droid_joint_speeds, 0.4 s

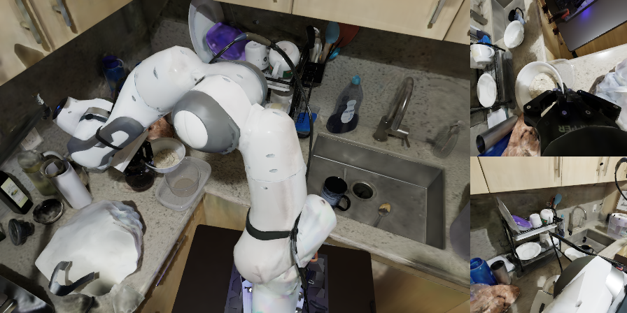R joints 45 20 25 -111 -30 103 22, 270 436 190, 19 -48 -86, -84 38 -40, 8. Camera -328 55 997, 65 11 -75, 16 -99 -1

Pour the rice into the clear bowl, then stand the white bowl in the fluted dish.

[-0.05, -0.08, 0.03, -0.07, 0.16, 0.22, -0.06, 1.00]
